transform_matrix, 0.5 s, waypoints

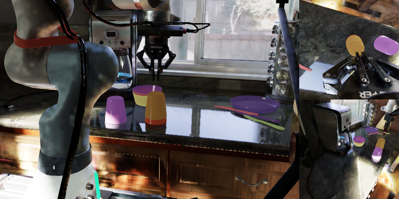R 412 -106 158, 0 1 -100, -26 97 1, 11. Camera -612 -371 391, 92 26 -28, 27 -96 0
matrix: -0.965 -0.261 0.000 0.412 -0.261 0.965 0.006 -0.106 -0.001 0.005 -1.000 0.158; gripper: 0.011

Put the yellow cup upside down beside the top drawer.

matrix: -0.965 -0.262 -0.003 0.412 -0.262 0.965 0.002 -0.106 0.002 0.003 -1.000 0.158; gripper: 0.078
